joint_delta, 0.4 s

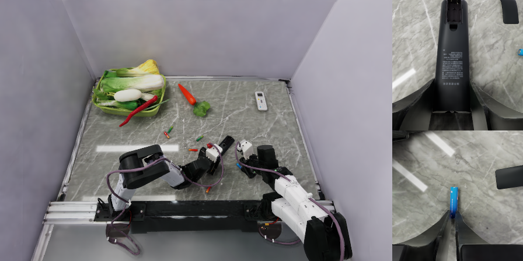R joints 12 48 14 -18 -19 -22, 190 -221 22, 51 44 -74, 66 -75 1, 9. L joints -67 116 42 50 -26 -10, 240 -88 18, 73 -59 -34, -63 -78 0, 47. Camera -181 20 953, 52 -3 -85, -1 -100 2

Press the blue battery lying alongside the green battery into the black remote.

R520532667335540580491 L500500500500500500454
